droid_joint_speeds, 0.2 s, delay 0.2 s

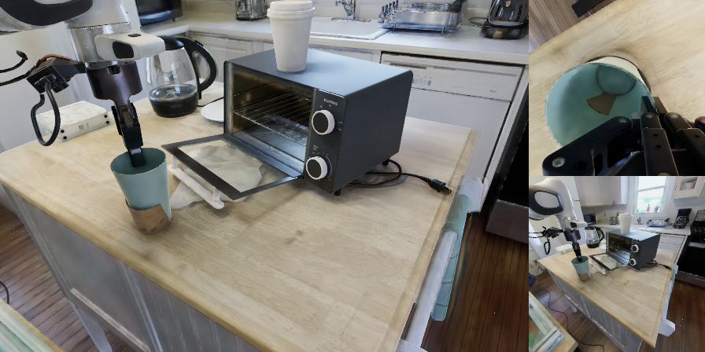R joints -10 -16 0 -162 -10 144 29, 344 -76 114, -6 -8 -99, 52 85 -10, 4. Camera 20 -559 406, 70 47 -54, 53 -85 -4

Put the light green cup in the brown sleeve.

[-0.02, 0.04, -0.03, 0.01, -0.01, 0.03, -0.04, 1.00]
